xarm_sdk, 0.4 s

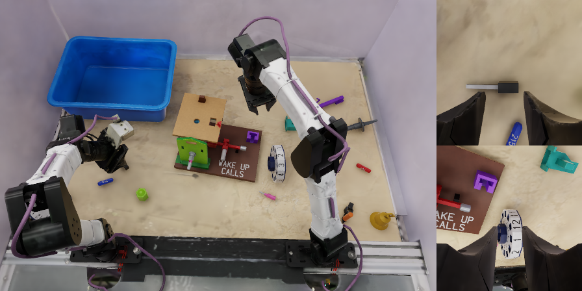R 386 -131 191, 29 -17 -94, 24 -94 24, 27. L 273 304 61, 45 -47 -76, -73 -68 -2, 44. Camera -158 -1 963, 47 0 -88, 2 -100 2
right.set_servo_cartesian([386.1, -130.9, 190.6, 165.5, -13.6, 18.0])
right.set_gripper_position(256)
left.set_servo_cartesian([273.0, 304.5, 61.3, -178.8, -40.7, -47.8])
left.set_gripper_position(416)

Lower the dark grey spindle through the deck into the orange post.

right.set_servo_cartesian([420.2, -284.5, 161.4, 165.9, 5.3, 55.7])
right.set_gripper_position(249)
left.set_servo_cartesian([270.7, 300.5, 57.4, -180.0, -41.8, -48.0])
left.set_gripper_position(419)
